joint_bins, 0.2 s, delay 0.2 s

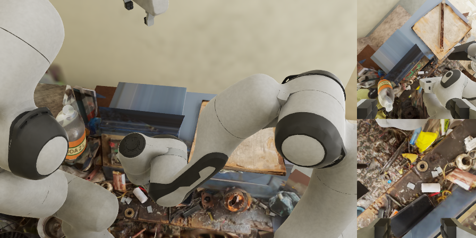R joints 36 8 36 -138 -31 144 4, 168 162 195, 22 -1 -98, 66 74 14, 53. L joints -16 -25 -5 -90 -2 66 70, 313 171 717, 2 0 -100, -72 -69 -2, 77. Camera -385 -14 1090, 69 9 -72, 13 -99 0

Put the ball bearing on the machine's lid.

138 153 120 145 109 129 106 182 128 128 128 128 128 128 128 255
